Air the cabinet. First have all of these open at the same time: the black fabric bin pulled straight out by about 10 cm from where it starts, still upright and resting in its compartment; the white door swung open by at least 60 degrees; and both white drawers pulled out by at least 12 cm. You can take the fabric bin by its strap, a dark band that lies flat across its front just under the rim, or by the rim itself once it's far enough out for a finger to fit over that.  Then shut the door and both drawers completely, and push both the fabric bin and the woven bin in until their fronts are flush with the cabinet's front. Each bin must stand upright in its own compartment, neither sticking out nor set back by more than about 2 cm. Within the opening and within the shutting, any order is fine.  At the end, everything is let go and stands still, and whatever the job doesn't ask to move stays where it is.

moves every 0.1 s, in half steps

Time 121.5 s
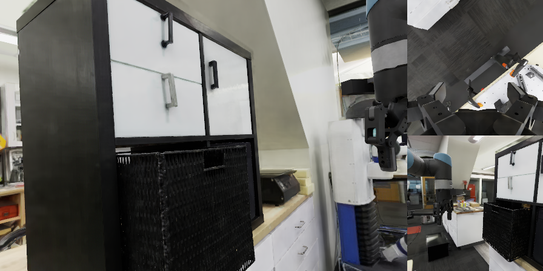C498 R583519353501600501596499527085

R491492522510498505500
R483484547521494511500
R469470590541488523500
R458458629559484532500
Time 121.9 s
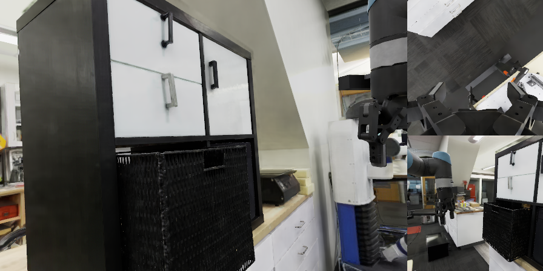C498 R581517358496599510596501529085

R446446661575480541500
R440438682586478547500
R437432692594474553500
R434428697599474555500
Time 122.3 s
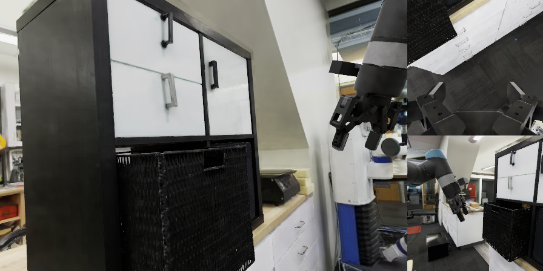C498 R573510379475588541592508539085

R434424697604472555500
R434424697604472555500
R436424696604472555500
R434424697606472555500
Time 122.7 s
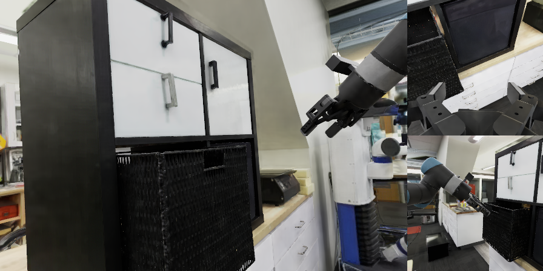C498 R565500403453557567585510552085

R437426692601474554500
R438430689600474552500
R445442663587476545500
R455452638574480539500
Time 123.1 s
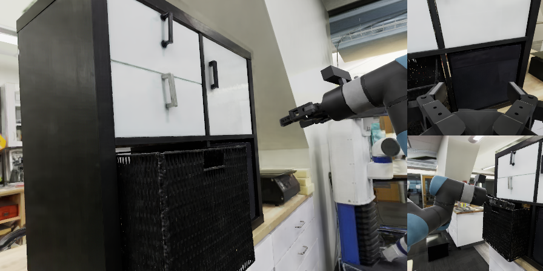C498 R558492421440525576579506561085

R468470597553486527500
R481488558532490516500
R491498529516494509500
R497502514508496504500
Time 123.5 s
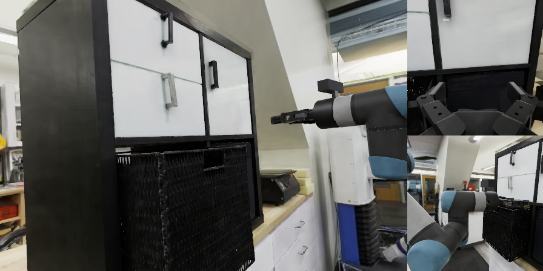C498 R555488433434501575575500566085

R498502507
R500502504
hold
hold
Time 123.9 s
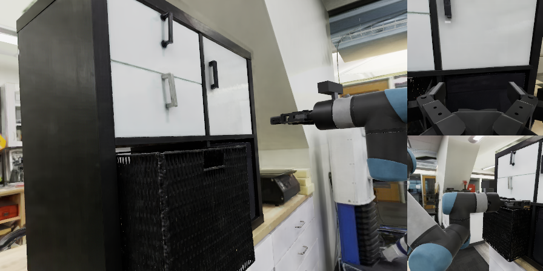C498 R554488434433499574574500567085

hold
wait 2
R495510515511500490500
R488518530522498479500
R477534560545494460493
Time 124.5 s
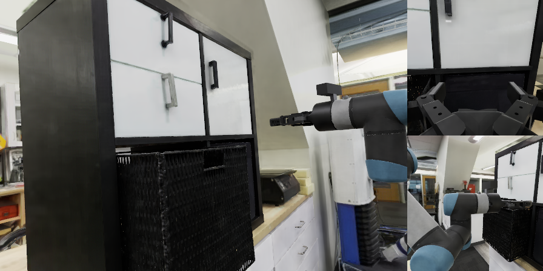C498 R554490435433499574574495567085

R469546584564490442493
R462556604581488430488
R459562613592486419488
R456566619598484414489
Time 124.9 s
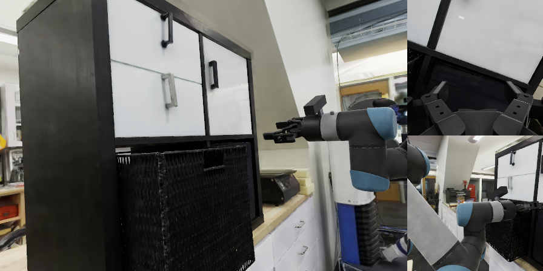C498 R550495445429497571566462564078

R457570620601484411491
R456570623601484411489
R456572623601484411491
R447572628600484414489
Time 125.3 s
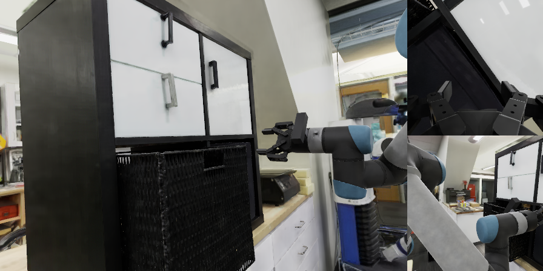C498 R544504461423496563535415538067

R439572634597484415490
R422558629577488433494
R408546621558490449494
R410530597537494467500
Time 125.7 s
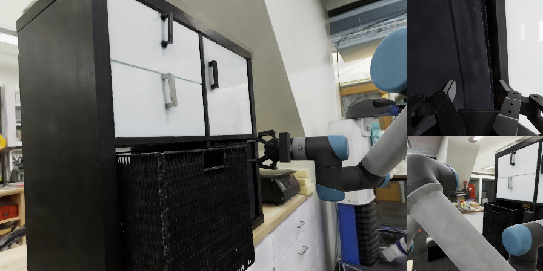C498 R536511477418499558506400507059

R415520576521496482500
R429512556512498491500
R441508543505500496500
R459504528
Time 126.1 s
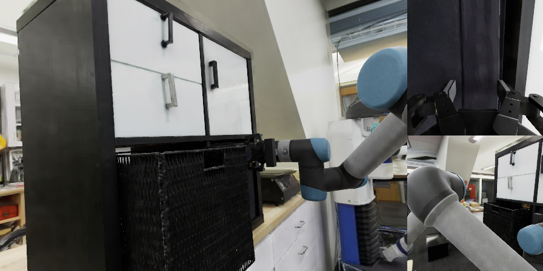C498 R527512485418500557500400501058

R472504517
R484504508502500499460
R491504505502500499460
R494504502500500500460
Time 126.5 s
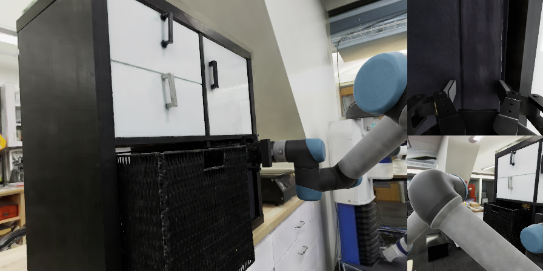C498 R525512486418500557500400500052

R496504501
R498502501500502500460
R500500500500500500462
R500500500500500500462
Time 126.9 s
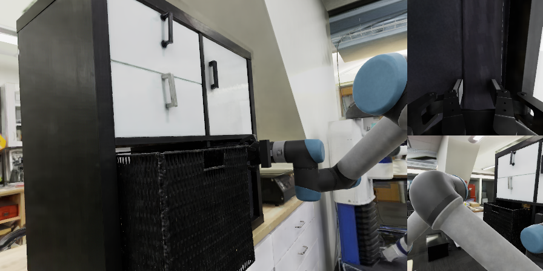C498 R524513487418500557500400500038

R502500499500500500462
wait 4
R512500491
R522500485
R536498476
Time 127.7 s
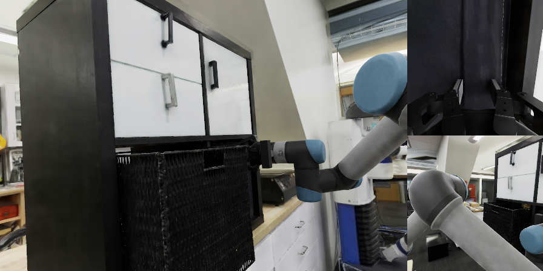C498 R525513486418500557500400500038

R544496469
R561494458
R574494447
R585494441
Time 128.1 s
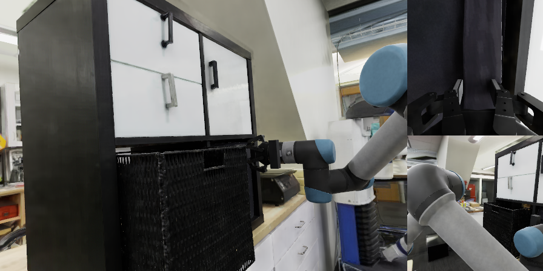C498 R532513482418500557500400500038

R591494434
R595492433
R596492430
R589492435
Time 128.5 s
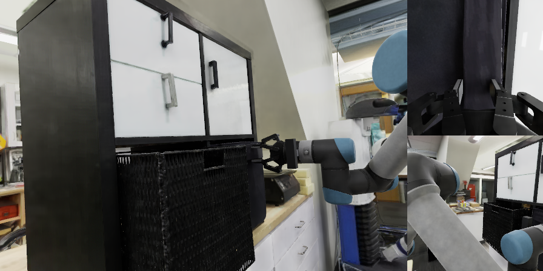C498 R543513474418500557500400501038

R580492440
R559492457500500500520
R538494471500500500520
R522494483500500500520
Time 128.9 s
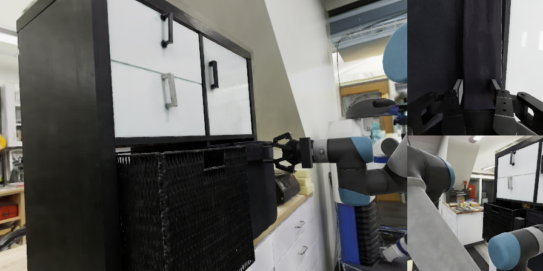C498 R551513469418500557500400501039

R512494491502500499520
R506494493502500499519
R503494497
R501494497
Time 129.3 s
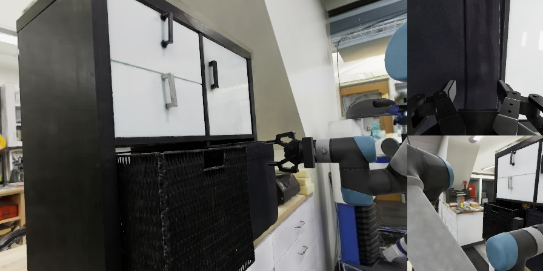C498 R552513468418500557500400500058

R499494498
R499496498
hold
hold
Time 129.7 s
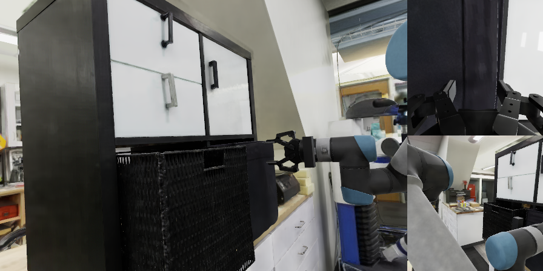C498 R552512467418500557500400500058

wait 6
R497480491488506509500
R493458481478514517500
R486416462457526533494
R480382446440538546494
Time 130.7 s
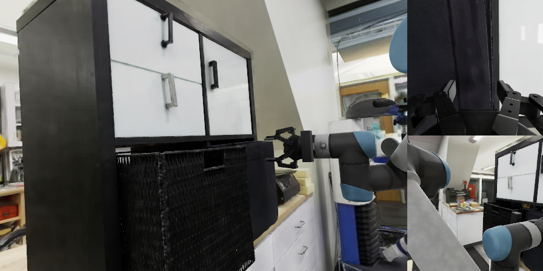C498 R551508465421500561506401508058

R464352432429548561491
R450334423424556571491
R430328419426560583492
R414328417431564590494
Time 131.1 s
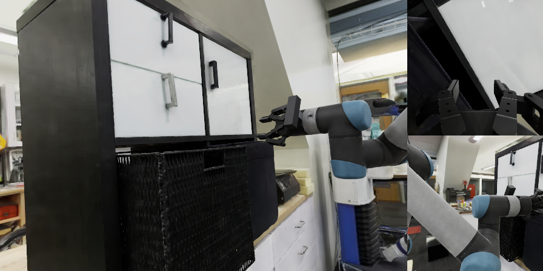C498 R545489457436502577537413533050

R399330418437566594493
R391332419442568596494
R385332419444570597493
R380332419445570599494
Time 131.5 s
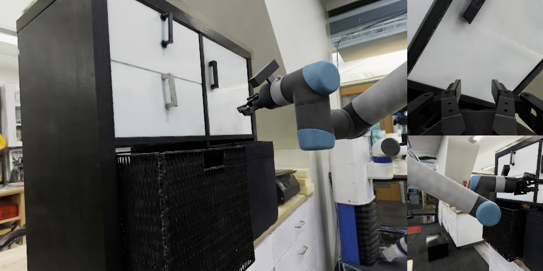C498 R531469449459503591576445536043

R380336419448570596493
R383342420451568593494
R401368430460556577500
R418392441469546561500
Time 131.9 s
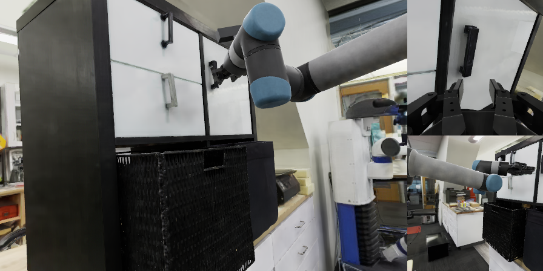C498 R517451440482512598597485519037

R446428458480530539500
R467456474488520524500
R482478487494510513500
R492492495496506506500
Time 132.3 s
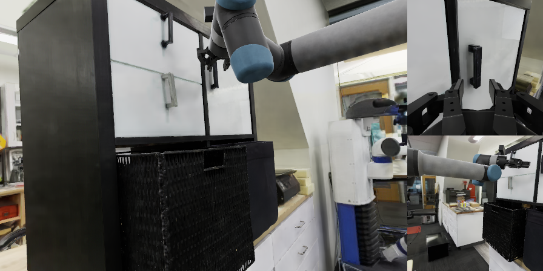C498 R513444436490517598599499510037

R496498500
hold
hold
hold
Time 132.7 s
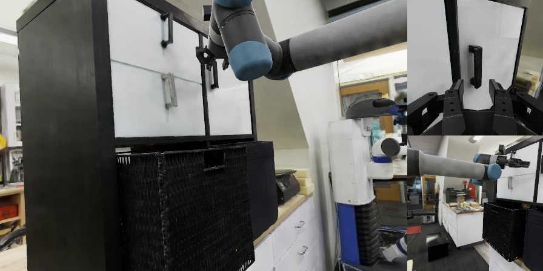C498 R512444436491518598600500509037

hold
hold
R500500517
R499500532
R497500550
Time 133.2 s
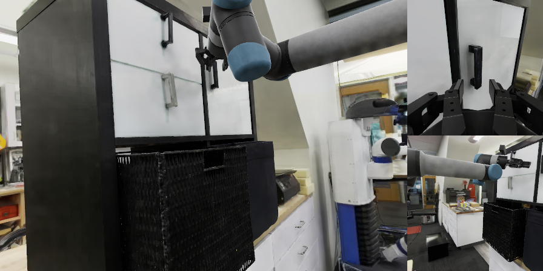C498 R512444437491518598600500509037

R498500563
R500500568
R502500570
R508500561
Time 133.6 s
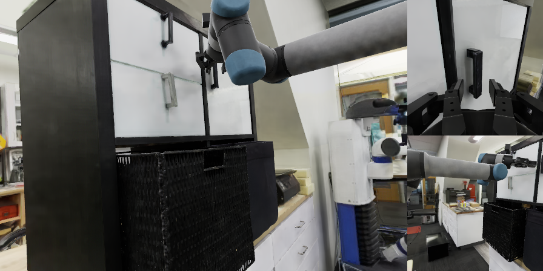C498 R512444445492518598600500509037

R511500552
R513500542
R515500535
R522500520500496500500
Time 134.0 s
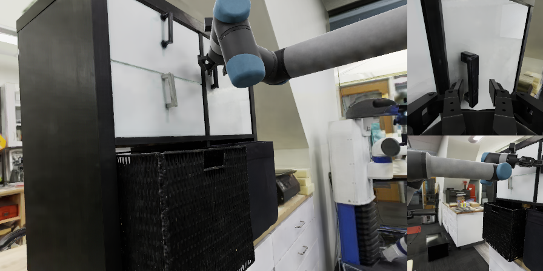C498 R513444450492518598600500509037

R530500506498492501500
R550498490496484500500
R570496476494476500500
R596494465490466497500
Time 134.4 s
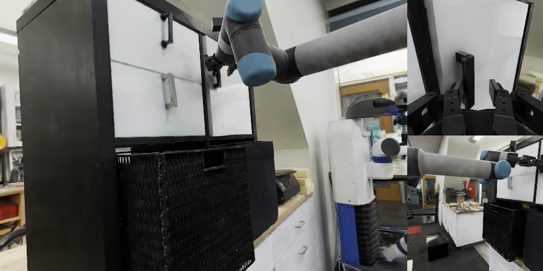C498 R518444450486520597599500514037

R616494457489458498500
R633494457486452497500
R644496457486450497500
R651496465485448495500
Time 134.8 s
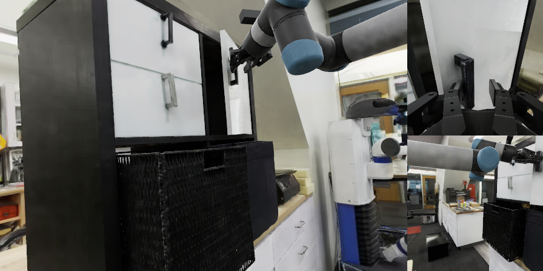C498 R533444446469525592595500532037

R653498471485448495500
R655498481485446493500
R655498487486446492500
R654498496486446492500
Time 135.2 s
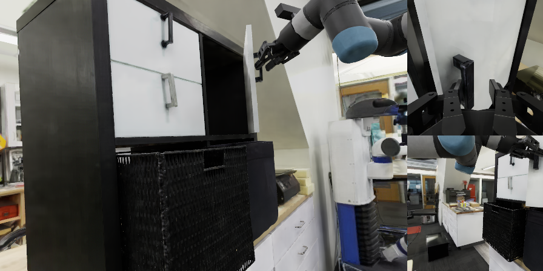C498 R551444445451533581585500552037

R653496505488446492500
R653496516489446493500
R649494523492446495500
R647494535495448498500
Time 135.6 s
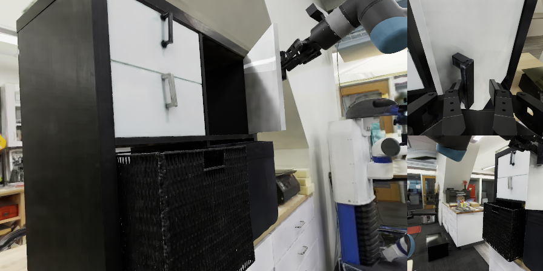C498 R569444447436539566572500570037

R646492542498448501500
R642490554501448502500
R639490564501448504500
R622490564503454503500
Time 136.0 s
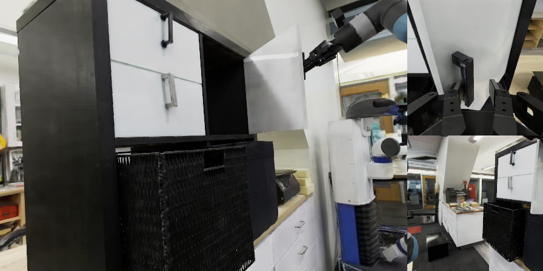C498 R586444454423541550555500584037

R603490560503460503500
R574490543503472503500
R546490528503482503500
R525492514501490504500
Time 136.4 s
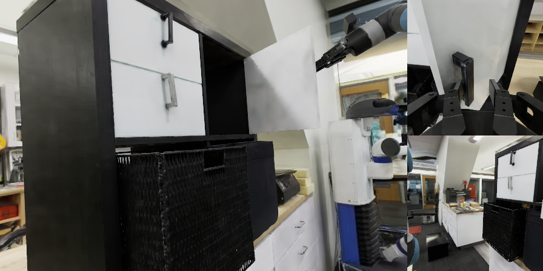C498 R596444460417540539543500590037

R513494506501494502500
R505494502
R503496501
R502496499
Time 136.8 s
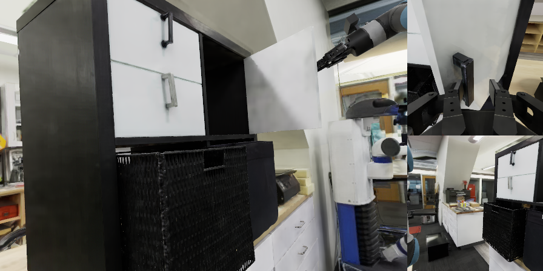C498 R597443460416540538541501591037

hold
hold
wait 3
R509500484
R520500467
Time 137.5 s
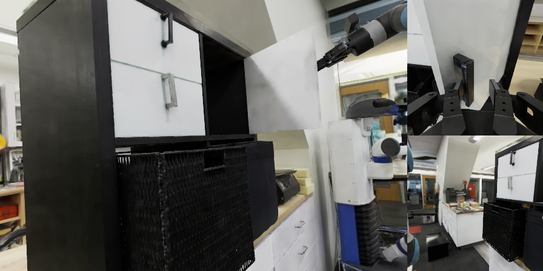C498 R598443460416539538541500591037

R540500434500504500500
R557500406500508500500
R542500371501518502500
R521502345501526504500
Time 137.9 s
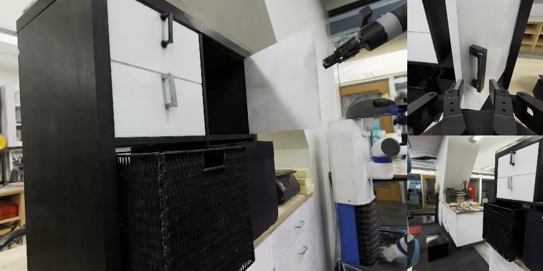C498 R603443450417539541544500590037

R464504334504536505500
R414506331505542507500
R369512342507548506500
R338516351507550508500
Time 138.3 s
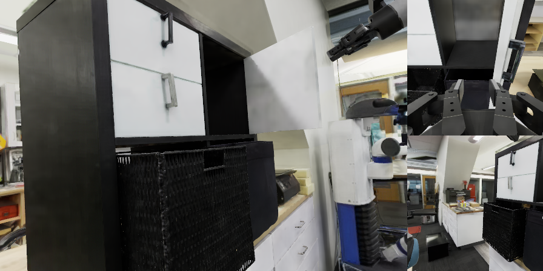C498 R595443431425538554558500581037

R318522367510550509500
R306526380510550511500
R298528393513548512500
R293532402513546512500
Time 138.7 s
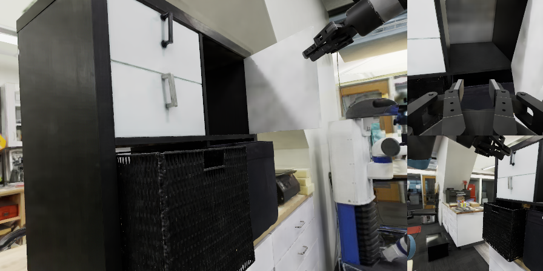C498 R572447416436534569573498568037

R291536407513544512500
R288540410510544511500
R286544411510544509500
R286544411512544508500
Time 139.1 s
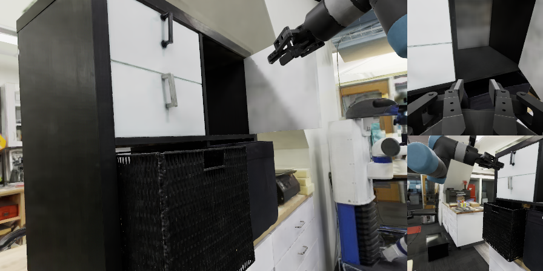C498 R546452407449528581584498554037

R283544410511544507500
R283546410511544507500
R282546408511544507500
R282548408511542507500
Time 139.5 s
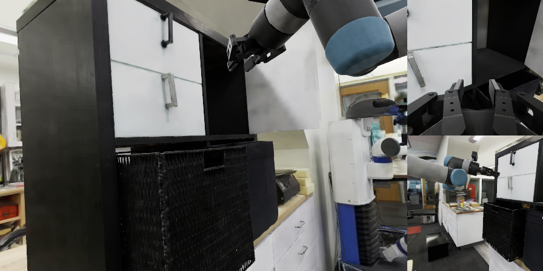C498 R520457397464523590593499537037

R287546425511540507500
R292546440510538505500
R317538485508530504500
R343532524507524502500
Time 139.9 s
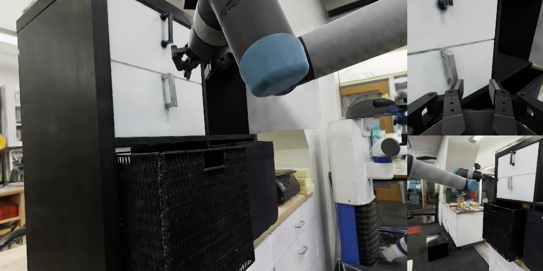C498 R495462391478519596597500523037

R376524563504516500500
R401518590503508501500
R440514591
R470510586
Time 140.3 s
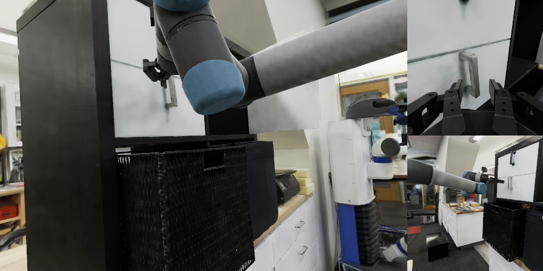C498 R483464400482517597598501518037

R492508571
R506506557
R520504531
R529504509
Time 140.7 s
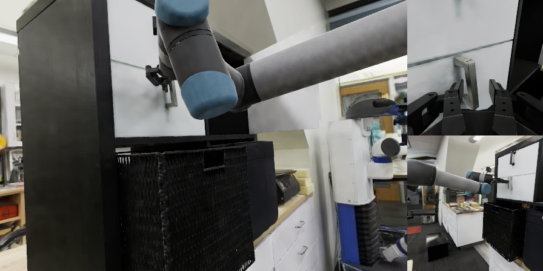C498 R483464407482517597598501518037

R552504479
R572500458
R597500439
R613500426
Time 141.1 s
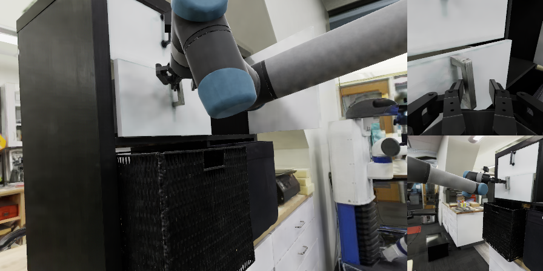C498 R490464403482517597598501519037

R625500417
R633500410
R621500419
R608500428
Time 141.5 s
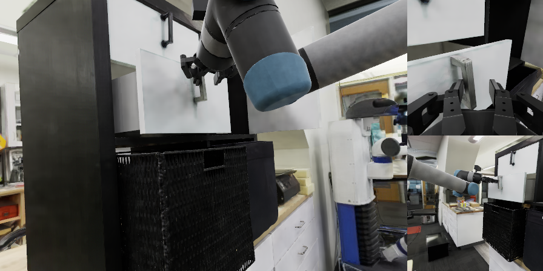C498 R503464394482518597598501519037

R577500450
R550500469
R530500483
R515500490
